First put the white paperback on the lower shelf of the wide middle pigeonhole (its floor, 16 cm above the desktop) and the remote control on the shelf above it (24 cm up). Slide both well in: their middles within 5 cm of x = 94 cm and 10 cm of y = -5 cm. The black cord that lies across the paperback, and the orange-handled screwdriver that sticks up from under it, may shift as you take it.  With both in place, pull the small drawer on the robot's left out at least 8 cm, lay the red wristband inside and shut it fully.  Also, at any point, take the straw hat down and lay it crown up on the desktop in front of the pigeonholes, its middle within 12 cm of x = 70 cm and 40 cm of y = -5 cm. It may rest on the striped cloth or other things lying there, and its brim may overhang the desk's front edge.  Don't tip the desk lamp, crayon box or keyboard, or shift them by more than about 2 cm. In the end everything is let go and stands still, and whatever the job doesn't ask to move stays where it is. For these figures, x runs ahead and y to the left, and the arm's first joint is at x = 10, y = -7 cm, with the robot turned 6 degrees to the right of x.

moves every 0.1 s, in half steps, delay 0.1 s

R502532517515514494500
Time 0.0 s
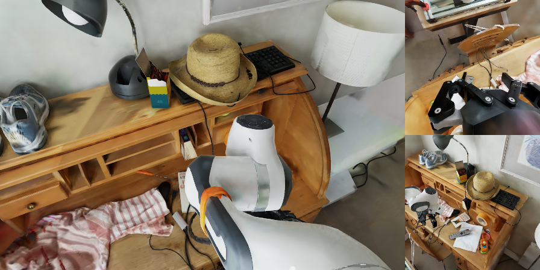C548 R517677326492598484400492499089e534572224

R506562533530526488500
R509592543542536482500
R513606541546542480500
R515608540548544479500
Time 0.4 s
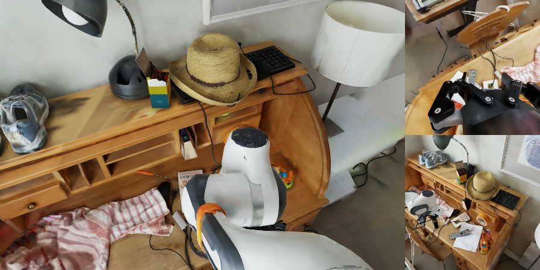C548 R517685332496600499401497510089e533572224

R518604542550544480500
R518600542547542481500
R516598542546538484500
R511594542542530489500
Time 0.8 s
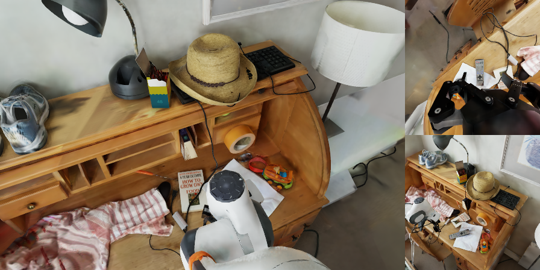C548 R519700339511596524405503531089e528571229

R508594544539524492500e503516635
R505612556540508494488e542532670
R505616563541498496488e559542680
R504612571539492497491e562548678
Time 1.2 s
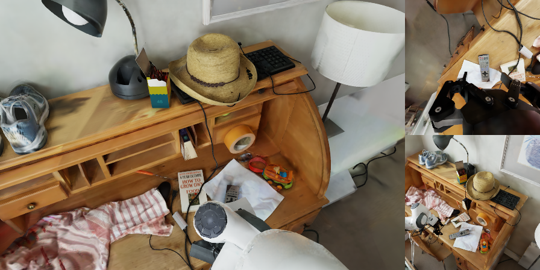C548 R521711342521591537408505540081e526572242

R504624579538474500489e573560685
R505612577533474502489e569560665
R509624588535458502492e580576673
R505602581529462503500e570566642
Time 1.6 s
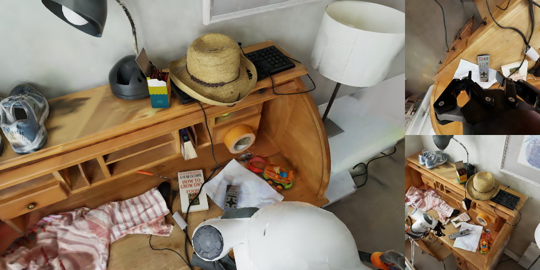C548 R522720345522585547406505534065e531576255

R501578570522470506500e557556610
R496556555515482508500e543544579
R494532540508492507500
R494512526505498504500
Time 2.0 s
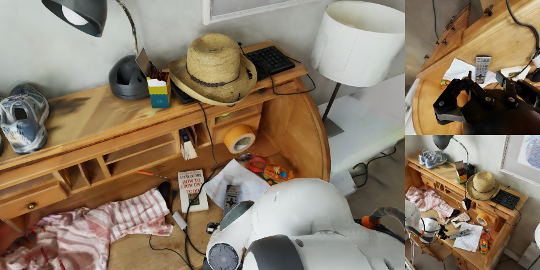C548 R523731352514581557402502521065e537582269

R496498518
R500492513
R503492510
R504494507
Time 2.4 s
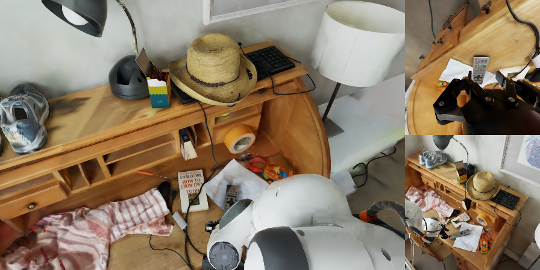C548 R522732354512581558402500520065e538583272

R505496504
R504498503
hold
hold
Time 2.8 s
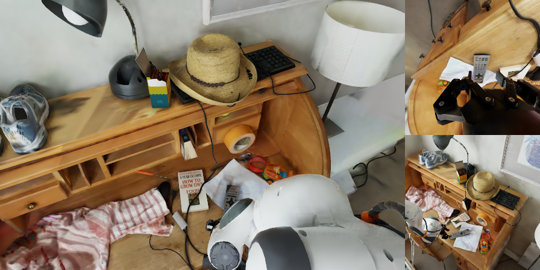C548 R522732355512580558402500520065e539583272

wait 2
R502522508
R504544516
R503564523500498500500
R504582528
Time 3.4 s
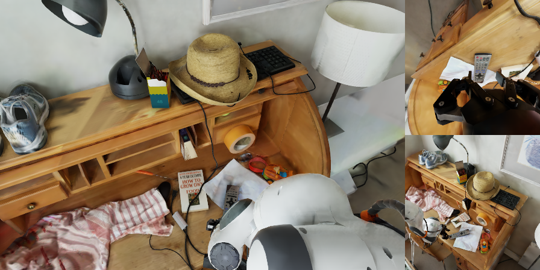C548 R523733356513579560402501520065e539585273

R502578524
R501570518
R502558512e538546545
R503550510e537540535
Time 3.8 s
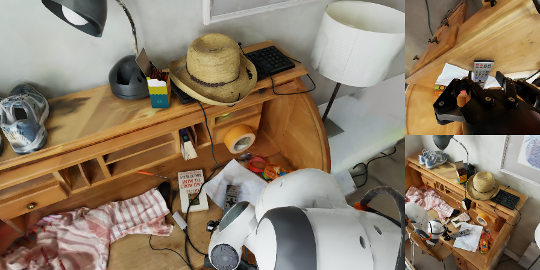C548 R523742359512579560402500520065e543591281

R503534505
R503524501
R500516500
R500510500496496497500
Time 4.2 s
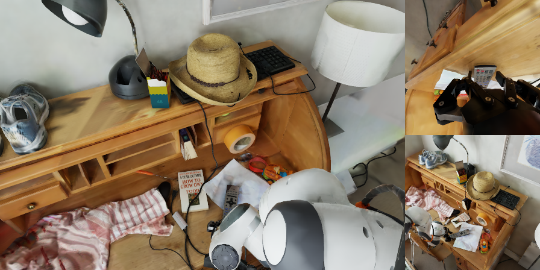C548 R523746360512579560402498521065e547594284

R501508497498496496500
R501510497496496497500
R503510496496496497500
R503508496
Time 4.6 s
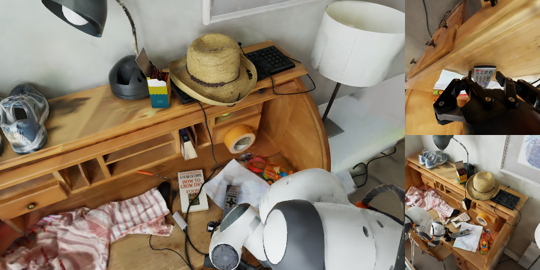C548 R523747360512579560402499520065e547595284

R502506499
hold
hold
hold
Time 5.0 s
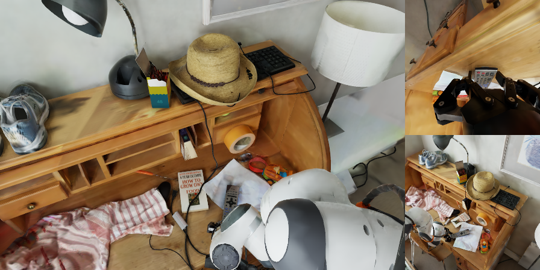C548 R524748360512580559402500519065e548596285

hold
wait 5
R499498498500500500460
R499498498500500500460
R499498498500500500460
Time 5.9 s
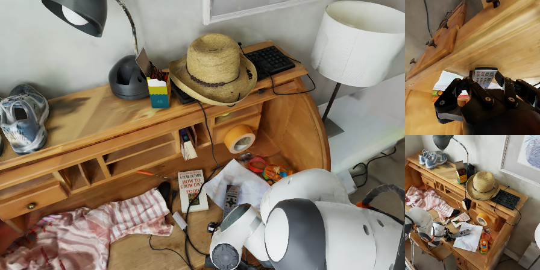C548 R524748360512580559402500519057e548596285

R498498496500500500460
R500500496500500500460
R500500496500500500460
R500500496500500500460
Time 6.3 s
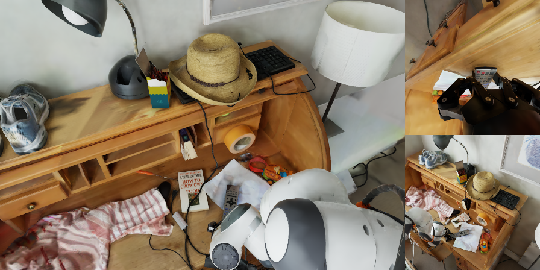C548 R523748361512580559402500519049e548595285

R500500496
R500500496
R500500496
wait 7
R498474488
R495448478
R492424473
R491402475
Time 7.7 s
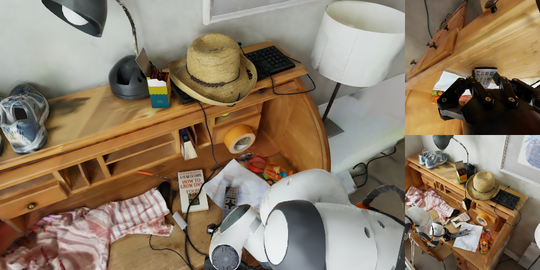C548 R522746357511581558402500518049e547593283

R482374480505504497490
R471356480505504497490
R456344481507500496490
R443338483508496493490
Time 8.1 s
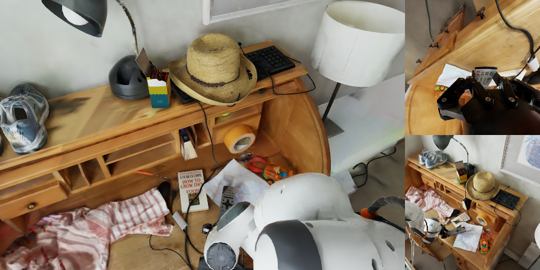C548 R517733352510582556402498520049e540584272

R429344491510486493490
R418350496510478493490
R411364507511468494490
R407376514511464494490
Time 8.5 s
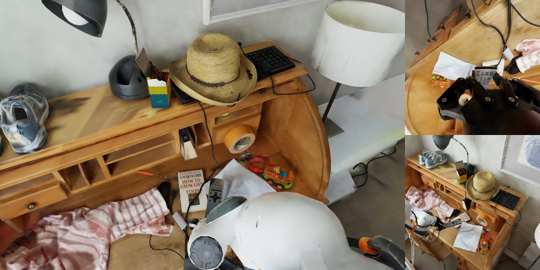C548 R505715349506582557401498513049e529576255

R401386522509456495490
R392392527509452495490
R384394533510448497490
R386400537511448499490
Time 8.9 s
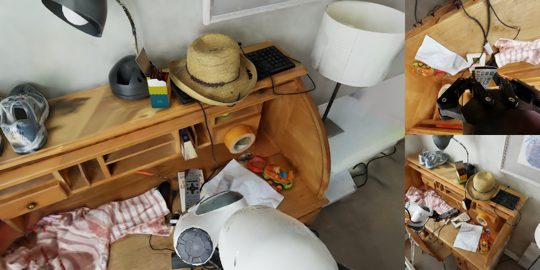C548 R490701349494581558400498492049e523573245

R414418535508460498490
R417422536512462498490
R442438527505470497490
R447440524508474498490
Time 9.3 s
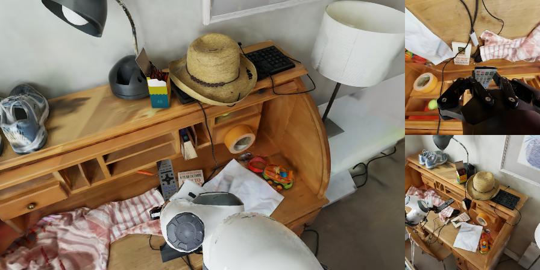C548 R475691352482580558404499472049e522573242

R454446520504476498490
R459454513502478499490
R473468508501482497490
R485478506500488496490
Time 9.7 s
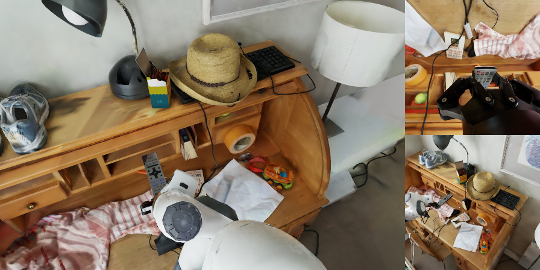C548 R469685355475578557407498463049e525572241

R496486505502492495490
R503488505502496495490
R507486508502498495490
R505486509
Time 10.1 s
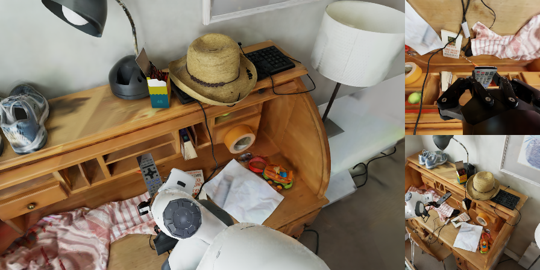C548 R467685354473579555409498459049e527572241

R503484510
R502486508
R502490508
R501494506
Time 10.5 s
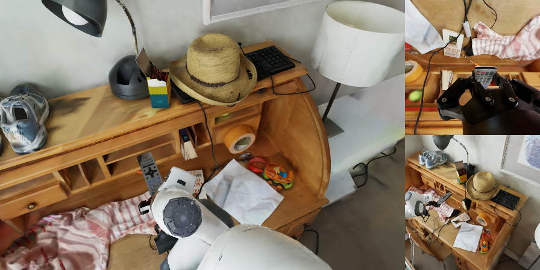C548 R467684354474579556409499459049e527572240

R499498507
R498500505
R498500505
R498502505
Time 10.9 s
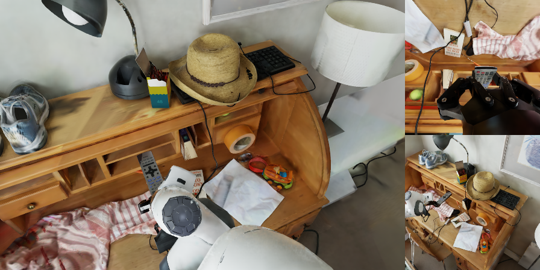C548 R468683355475579556409500459049e528572240

R497502504
R497504504
R497504504
R498504501
R498504501
R498504501
R498502501
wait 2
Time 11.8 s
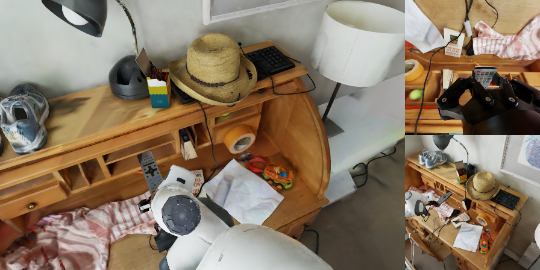C548 R468683355475579556409500459049e528572240

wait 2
R486502533
R470504566
R458506594
R448512610
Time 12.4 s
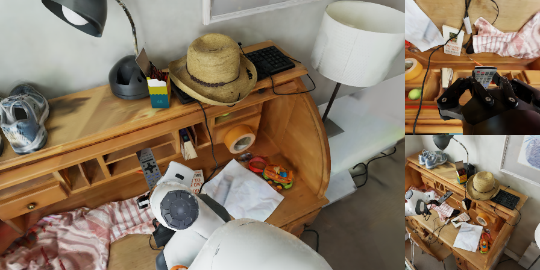C548 R466682359474579556409499459049e526573243

R445516616
R444518619
R447516613
R455514611
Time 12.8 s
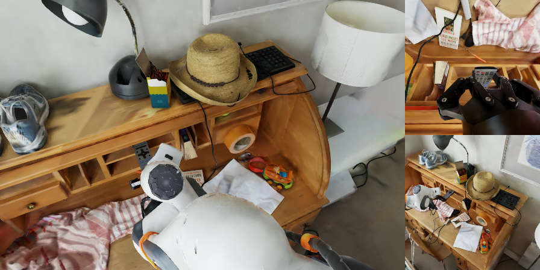C548 R458683374474579556409499459049e519576255

R466514600
R470512591
R475514575
R478514564
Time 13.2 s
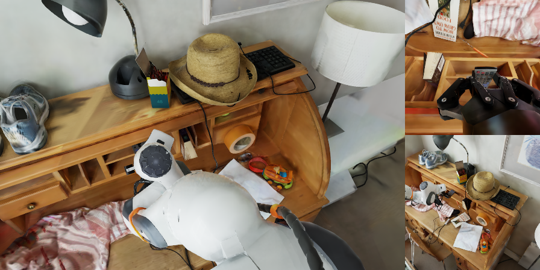C548 R452685388475579556409500459049e514581265

R486516546497500499490
R491518534
R498512522
R500508513
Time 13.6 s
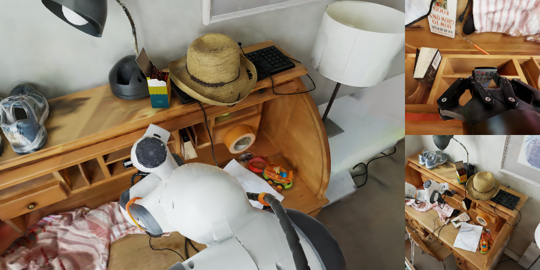C548 R449687394475579556409500459049e512585271

R504502507
R505500504
R506498503
R506500503
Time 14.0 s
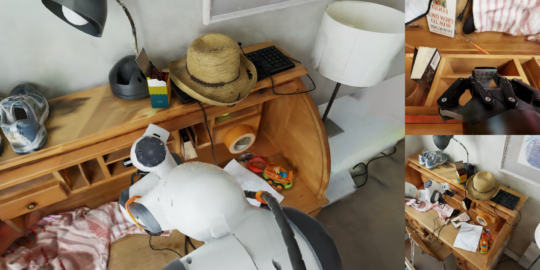C548 R449688394475579555409500459049e512586272

R506500503
R504500503
hold
hold
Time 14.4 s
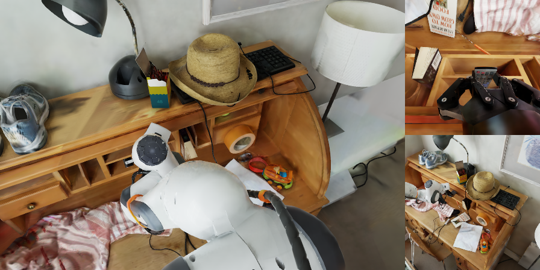C548 R450688395475580555409500459049e513586272

R500500500499500498521
R500500500499500498521
R500500500499500498521
R502502499499500498513
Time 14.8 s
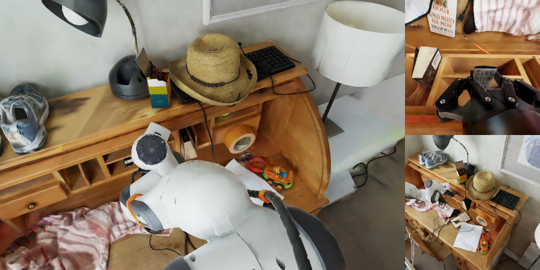C548 R449687395475580555409500459062e513586272

R503506496
R503506496
R501504497
R501504497
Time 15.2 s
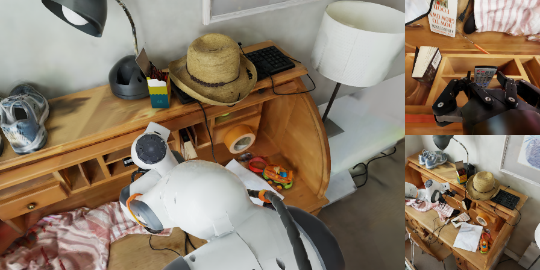C548 R449688395475580555409500459070e513586272

hold
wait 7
R520498457
R538496415
R565506398
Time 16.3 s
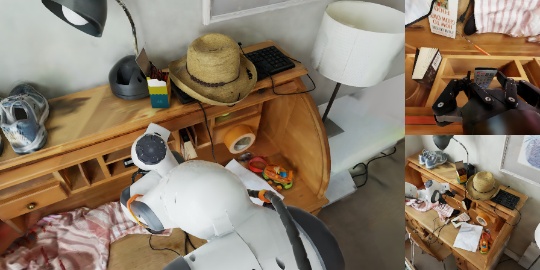C548 R450689394476581554409501459070e513585272

R585512392
R606534422
R619556451
R615578490505506504500
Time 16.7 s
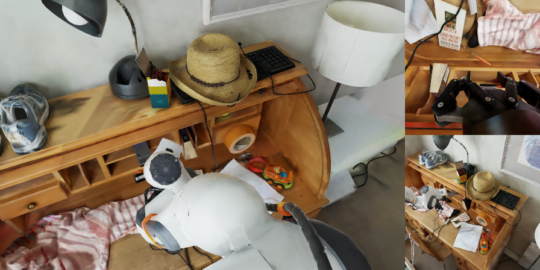C548 R462694383477581554409501460070e517582267

R604590516504508503500
R577598542505512502489
R555602559505514502489
R538604577505520502484
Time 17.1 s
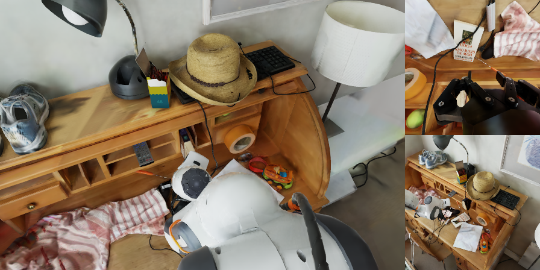C548 R480708383481582555406500466063e518585273

R527606597506526503492
R526610611506528503486
R527614617508530502492e439620597
R517582591508522502494
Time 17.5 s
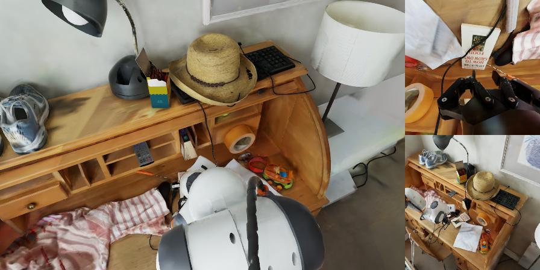C548 R487724393488582556402500479045e511595284

R503548564510510501500
R496516539509502500500
R496496527509500500500
R500488521507498501500
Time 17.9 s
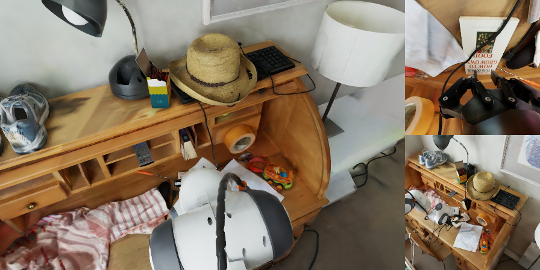C548 R488733401492582557401499486042e506605292

R500488516506498499500
R500494509
R500500504
hold
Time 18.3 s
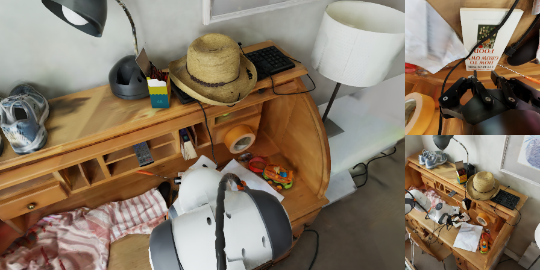C548 R489731403492580559401500486042e506605292

hold
hold
hold
hold
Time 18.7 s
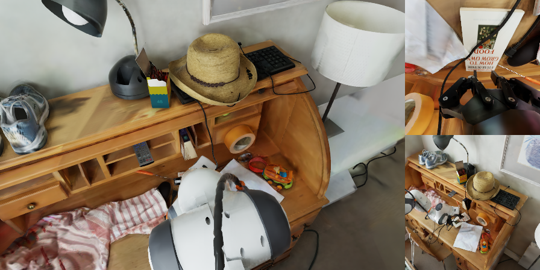C548 R488732403492580559401500486042e505606292

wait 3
R495508532508500502500
R491518567517500502500
R486528596522500504500
R484540613527500504500
R483546619528500505500
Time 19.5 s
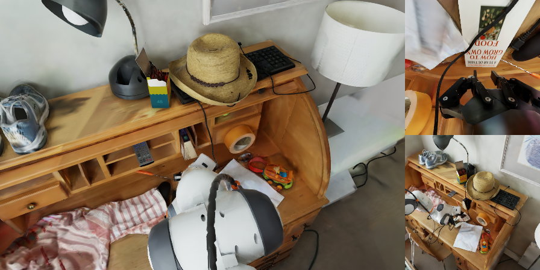C548 R488733411491575565401500486042e504612295

R482546621530500504500
R485548594522500504500
R487548568515500503500
R491548541509500504500
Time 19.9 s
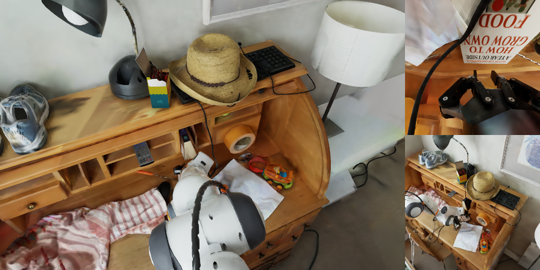C548 R486739425490567574401501486042e501628302

R494544526506502503500
R498530517
R500516513
R500506509
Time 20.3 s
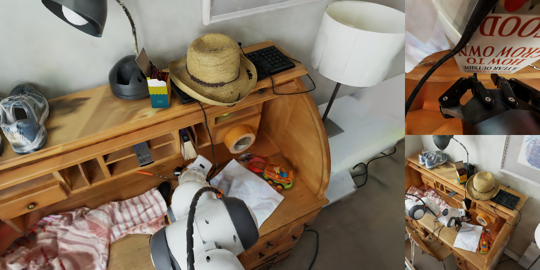C548 R485745428490565575401501485042e500636304

R499500507
R500498504
hold
hold
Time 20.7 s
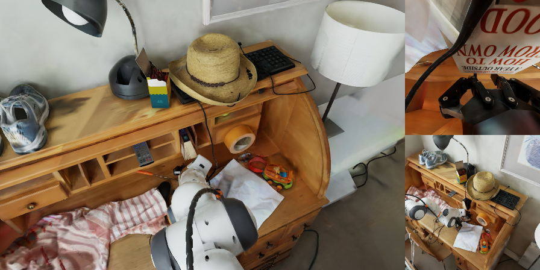C548 R485745429490564576401501486042e500638304

R501504497
hold
R502502478496498500500
R502500462490496499500
